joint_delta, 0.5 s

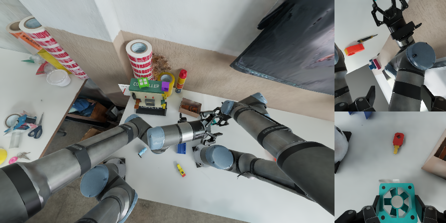R joints -113 -84 -140 -64 116 -125, 230 -421 56, -9 51 -86, 99 13 -2, 60. L joints -137 -94 -134 33 52 -143, 140 -280 343, 8 -98 -20, 88 -3 47, 77. Camera 69 6 762, 37 -13 -92, -15 -99 7

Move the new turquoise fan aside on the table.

R504499496517496488460 L500500500500500500501
